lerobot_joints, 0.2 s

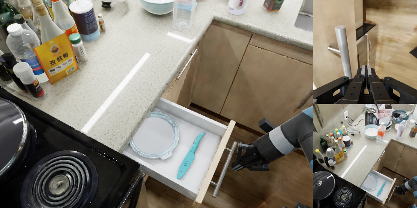R joints -217 -57 154 -177 -58 18, 352 69 -89, 20 52 -83, -80 -40 -44, 1. Camera 277 438 651, 47 -32 -82, -57 -82 0
{"j1.pos": -216.8, "j2.pos": -56.6, "j3.pos": 154.4, "j4.pos": -177.0, "j5.pos": -57.7, "j6.pos": 18.4, "grip.pos": 2}

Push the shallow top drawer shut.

{"j1.pos": -216.7, "j2.pos": -57.0, "j3.pos": 154.2, "j4.pos": -176.5, "j5.pos": -57.6, "j6.pos": 18.1, "grip.pos": 0}
